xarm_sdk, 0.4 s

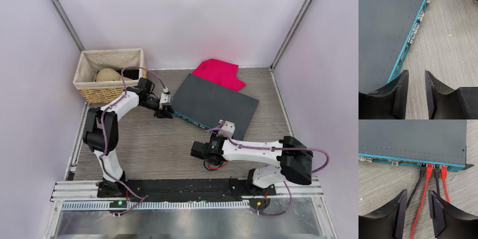R 193 -167 103, 77 -35 -53, -40 -92 2, 31. L 336 59 120, -10 -89 -45, -99 14 -4, 23. Camera -174 6 951, 50 2 -87, -1 -100 -3
right.set_servo_cartesian([193.2, -167.0, 102.6, 177.7, -58.2, -21.5])
right.set_gripper_position(302)
left.set_servo_cartesian([335.8, 59.5, 119.6, -174.6, -63.3, -102.7])
left.set_gripper_position(227)

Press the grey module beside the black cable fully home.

right.set_servo_cartesian([256.9, -87.1, 66.3, 179.4, -63.2, -29.7])
right.set_gripper_position(5)
left.set_servo_cartesian([426.4, 55.7, 87.0, -151.5, -54.5, -120.3])
left.set_gripper_position(0)
